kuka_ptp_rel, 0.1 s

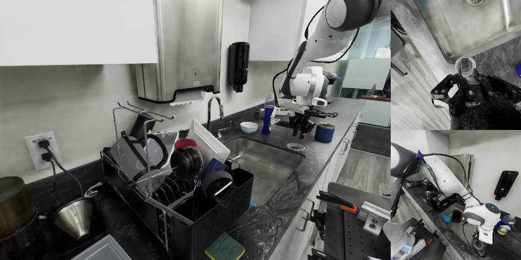R joints -21 36 -36 -114 33 140 46, 338 -498 88, 0 1 -100, 83 -56 0, 39. Camera 257 565 464, 54 -77 -35, -82 -57 0

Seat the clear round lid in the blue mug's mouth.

PTP_REL {A1 -0.67, A2 1.02, A3 0.74, A4 0.47, A5 0.56, A6 0.59, A7 -0.36}
GRIP(38.6)
